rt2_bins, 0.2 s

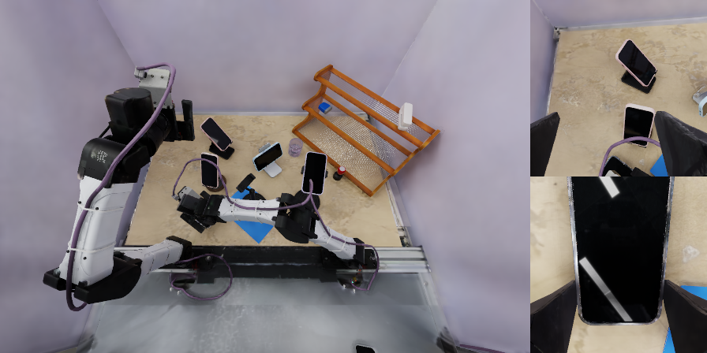R 160 248 31, 34 44 -83, 82 -58 3, 76. L 302 264 422, 92 5 -39, 1 -99 -12, 88. Camera -108 12 855, 48 0 -88, 0 -100 1

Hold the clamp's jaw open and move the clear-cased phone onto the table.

0 126 128 122 129 128 128 155 128 128 128 128 128 128 0
